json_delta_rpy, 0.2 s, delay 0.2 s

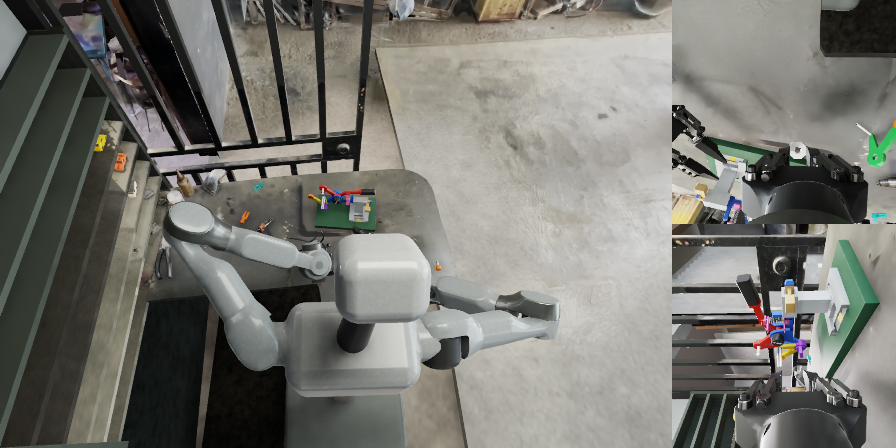R 455 -44 99, 72 70 0, 0 -1 -100, 32. L 390 83 91, 54 -5 -84, -9 99 -12, 24. Camera -184 39 1283, 49 -1 -87, -2 -100 0

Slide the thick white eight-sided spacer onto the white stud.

{"right": {"grip": 0.36}, "left": {"position": {"x": 6.8, "y": -0.4, "z": 3.4}, "rotation": {"roll": -0.2, "pitch": -2.7, "yaw": 0.1}, "grip": 0.00}}
